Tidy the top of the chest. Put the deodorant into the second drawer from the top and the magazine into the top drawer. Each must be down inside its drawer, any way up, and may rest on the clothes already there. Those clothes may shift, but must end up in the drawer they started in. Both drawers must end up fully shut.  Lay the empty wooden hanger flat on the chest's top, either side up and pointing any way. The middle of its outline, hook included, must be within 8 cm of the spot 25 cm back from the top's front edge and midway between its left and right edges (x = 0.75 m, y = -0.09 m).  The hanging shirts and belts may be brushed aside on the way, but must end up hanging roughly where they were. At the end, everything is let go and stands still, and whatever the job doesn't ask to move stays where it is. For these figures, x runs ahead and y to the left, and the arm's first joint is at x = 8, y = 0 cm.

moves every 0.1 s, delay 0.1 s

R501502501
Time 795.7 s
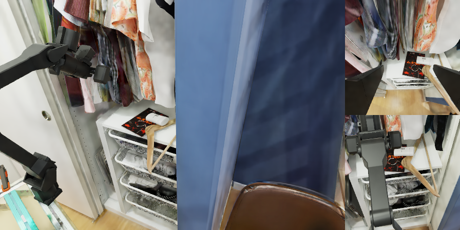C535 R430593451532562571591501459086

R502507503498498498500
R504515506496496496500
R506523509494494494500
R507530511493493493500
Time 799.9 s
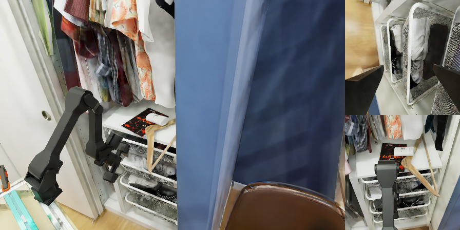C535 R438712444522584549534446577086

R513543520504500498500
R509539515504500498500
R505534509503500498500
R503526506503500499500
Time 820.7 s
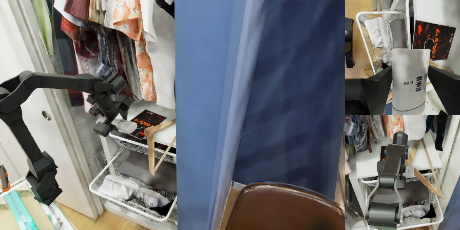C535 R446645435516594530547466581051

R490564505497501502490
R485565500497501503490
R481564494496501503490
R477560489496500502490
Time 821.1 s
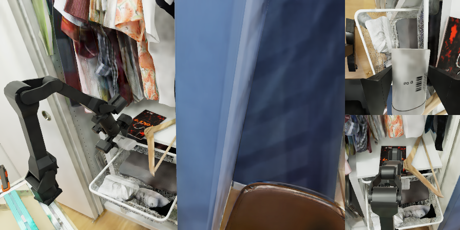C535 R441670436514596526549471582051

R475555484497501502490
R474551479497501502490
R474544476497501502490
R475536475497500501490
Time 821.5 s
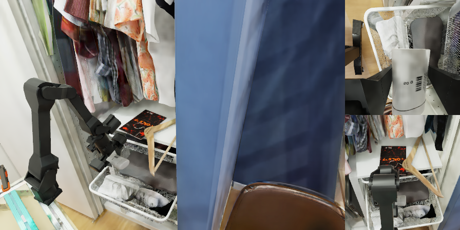C535 R431691428512597521551476583051

R477529475497500501490
R480523477
R484516481498501500490
R488511485
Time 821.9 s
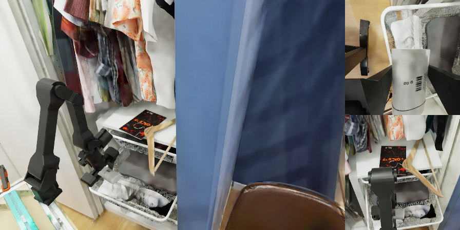C535 R423702419511598518551479584051

R493506491
R498502496
hold
hold
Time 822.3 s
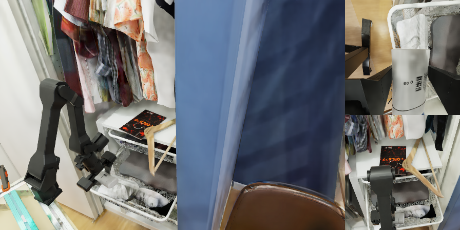C535 R421704416512598517551480583051

hold
hold
R502502502
R510507507
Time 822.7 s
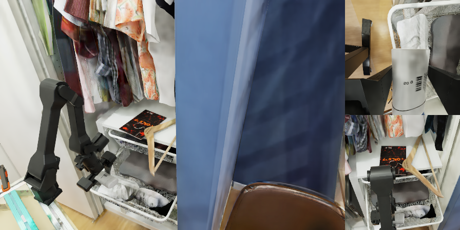C535 R421704416512598517552480583051

R521513514500500501490
R532520519
R541526521500501500490
R547532518
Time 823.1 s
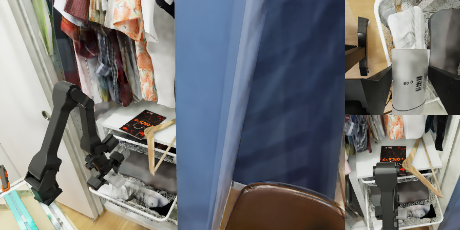C535 R430710421511598516552481583051

R551538514500501500490
R551541508
R549542503500501500490
R544540497
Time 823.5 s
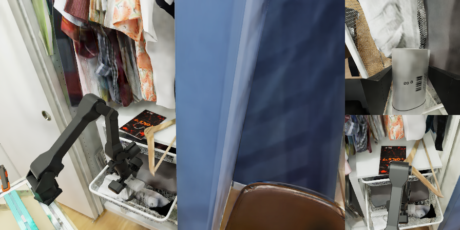C535 R449726426511598516554481582051

R535535493500501500490
R526527494
R516517495
R507507499
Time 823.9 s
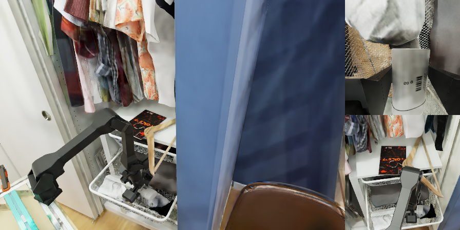C535 R461739424510598516555481582051

hold
hold
hold
hold
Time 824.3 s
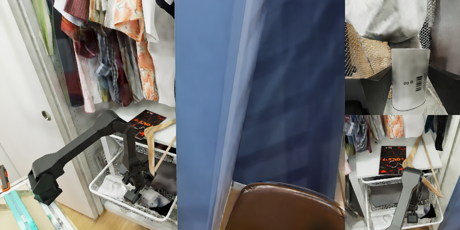C535 R462740424510598516554481582051

R500500500500501500521
R500500500500501500521
R499500500500500500517
hold
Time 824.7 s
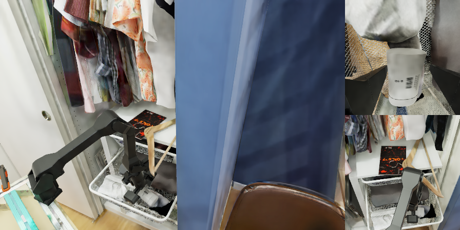C535 R462740424510598516555481581073

hold
hold
hold
R485485499501498499500
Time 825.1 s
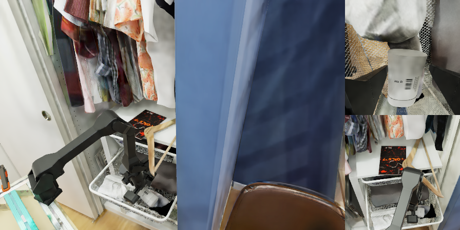C535 R462740424510598516555481581072

R470470497501496499500
R463463497501495500500
R463462497501495500500
R478477498
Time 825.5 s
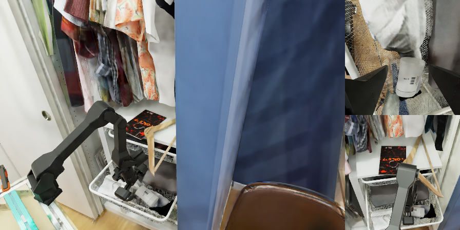C535 R451728423510598518550480584072

R493492500
hold
hold
hold
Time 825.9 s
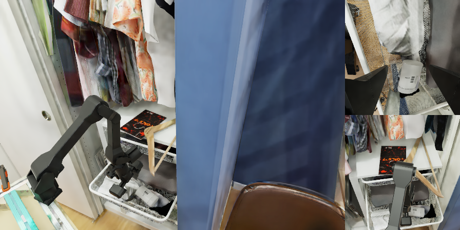C535 R448724423510598518548479585072

hold
hold
R498502495
R493505481499499500500
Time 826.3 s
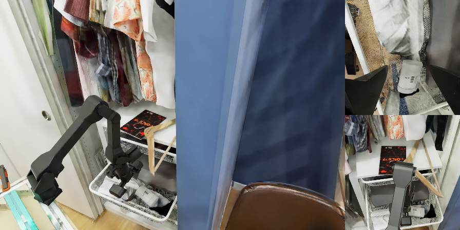C535 R448724423510598519548479585072

R485508464498497500500
R476508452498496501500
R469505448498495501500
R466500450499495501500
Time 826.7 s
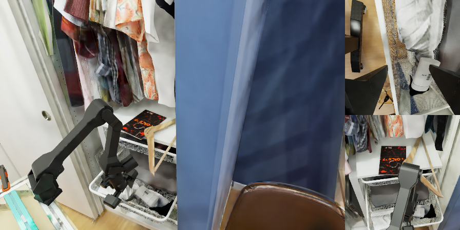C535 R442726409510598518545480587072

R466495457499495501500
R471493468499496501500
R481495481499497501500
R492497493
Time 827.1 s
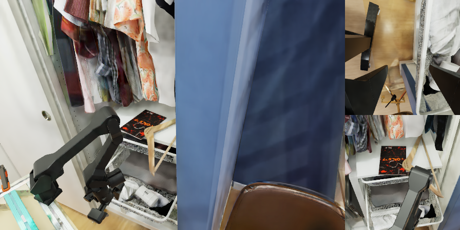C535 R431724394507598517540481590072

R498499499
hold
hold
hold
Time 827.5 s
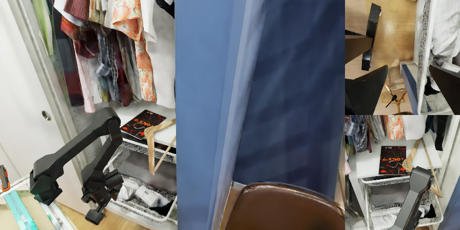C535 R429724393507598517539482590072

R499506500
R500512501502500499500
R501515501
R501515501
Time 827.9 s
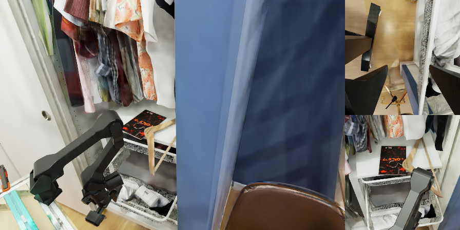C535 R429727393508598518540480590072

R501515501502500499500
R500511501
R500511501
R500513501501500500500
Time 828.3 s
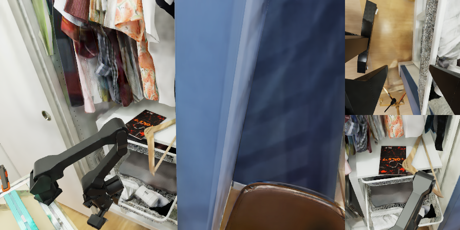C535 R430732393509598520540478589072

R502515501502500499500
R502515501
R501515501502499499500
R500511501
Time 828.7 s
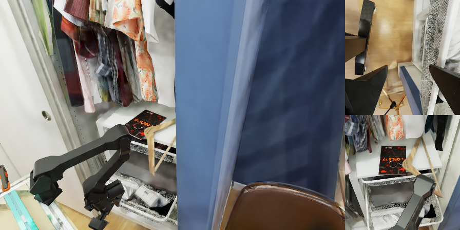C535 R430737393509597522540476589072

R502506506
R505502511502500499500
R506501513
R507500514502501499500
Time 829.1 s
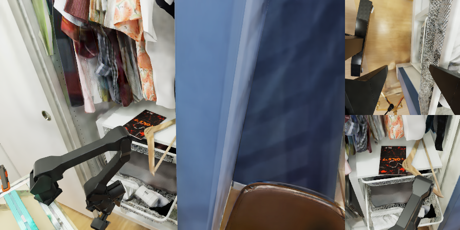C535 R431740396510597524539474588072

R507500515502500499500
R508500515503500499500
R508500514
R507501515502500499500
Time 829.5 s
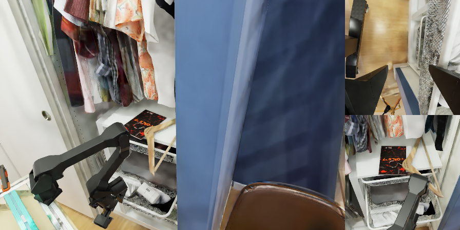C535 R433740401511596527539471588071

R505500510
R506500510502500498500
R506500512
R508500515502500498500
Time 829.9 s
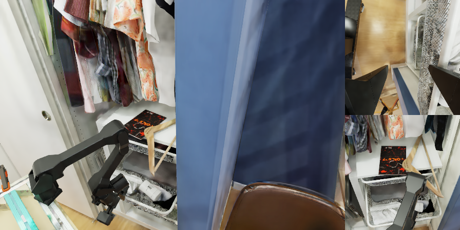C535 R435740405512595528539469587071

R507500515503500499500
R506500514
R507500515502500499500
R507501515502500498500
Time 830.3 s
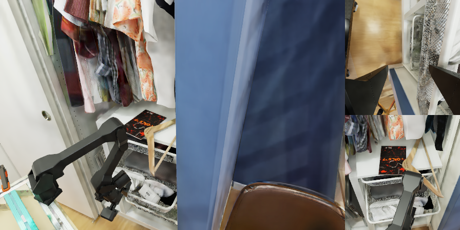C535 R437741411513594531538466586071

R507500515503500498500
R505500510
R505500510
R506500513502500500500
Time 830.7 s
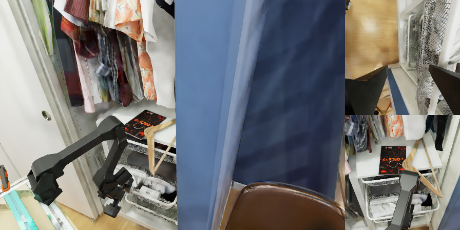C535 R439741415515593533538464585071

R507500515503500499500
R508500515503500498500
R508500515
R507500515502500499500
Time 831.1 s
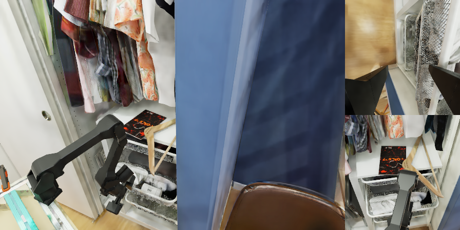C535 R441741420515592536538461584071

R507500515503500499500
R507500515
R505500511
R505500510502500499500
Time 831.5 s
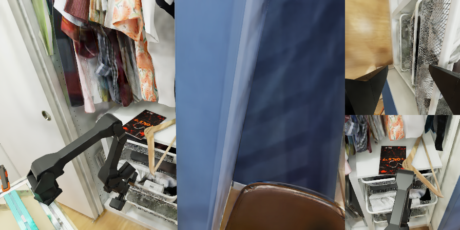C535 R443742426516591538537459583071

R506500512
R508500515502500499500
R507500515502500499500
R507500515503500498500
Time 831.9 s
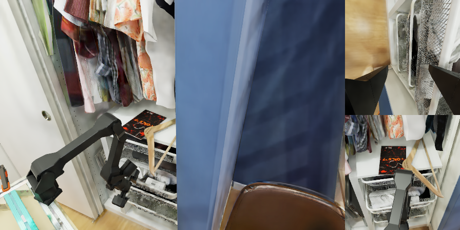C535 R445742430517590540537457582071

R507500514
R507500515502500499500
R506500514502500499500
R505500510
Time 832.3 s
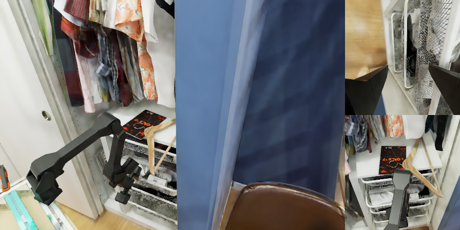C535 R448743436519589542536454581071

R504500509502500499500
R505500510
R505500511
R505500510502500500500
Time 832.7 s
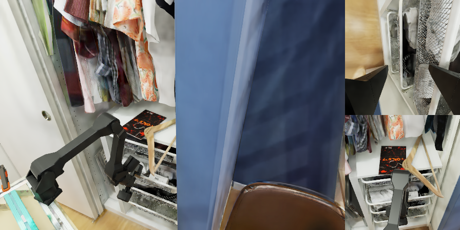C535 R449743439520588544536452580071

R504500509
R503500508
R504500508501500499500
R503500506
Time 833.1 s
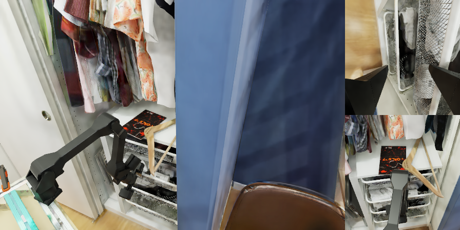C535 R451743443520587545536451579071

R503500506
R502500505501500499500
R503499507
R503500506
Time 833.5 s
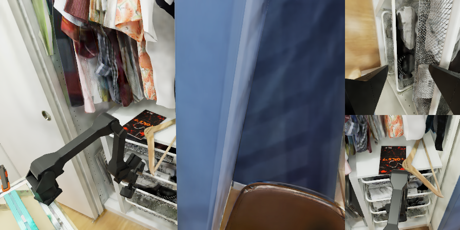C535 R452743445520586546535450579071

R503500506
R502500505501500500500
R502499505
R502500505
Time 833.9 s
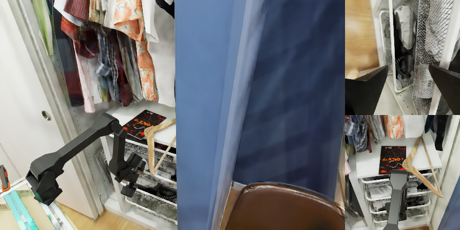C535 R453743446521586547535449578071

R503499506502500499500
R502500505
R502500505
R502500504
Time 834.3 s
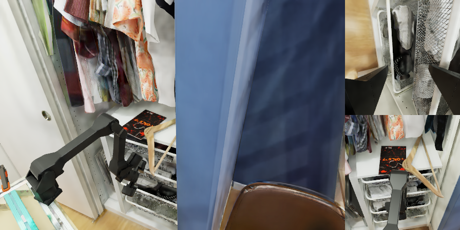C535 R453743448521585548535448578071

R502499503
R501499503
R501499503
R502498502
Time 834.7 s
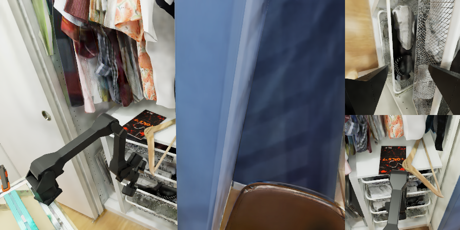C535 R453744448521586547535448578071

R501499502
R501499502
R501499502
R501499502
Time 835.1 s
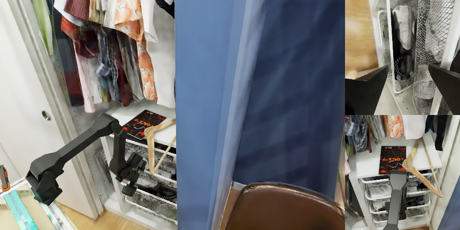C535 R453744448521586547535448578071

R501499502
R501499502
R501499502
R490482491502500499514
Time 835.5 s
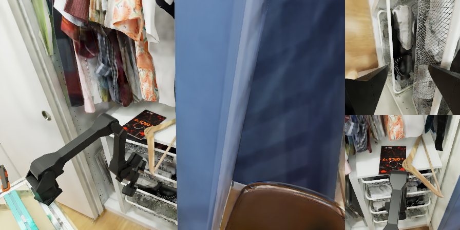C535 R453744448521586547535448578071

R479465479504499498514
R470454481507499497509
R468453489509500496500
R466453497511500495500
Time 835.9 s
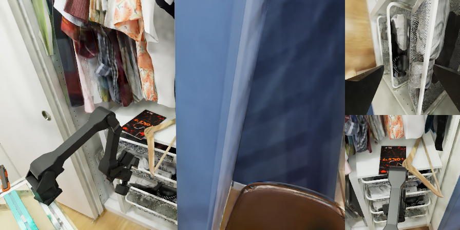C535 R445730443523581554532441574086

R468452500511501495500
R470453508511501495500
R471454514510500495500
R475456523510500495500
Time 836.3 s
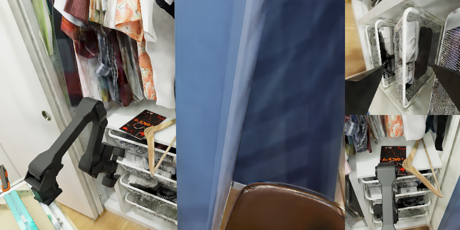C535 R433710445529569566528428563086

R478456529510500495500
R479458533510500496500
R480458535510500496500
R488475520505501498500
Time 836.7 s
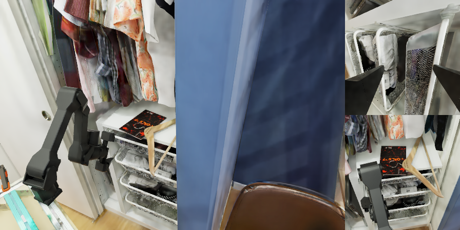C535 R425693458533557576522418552086

R496492506
hold
hold
hold
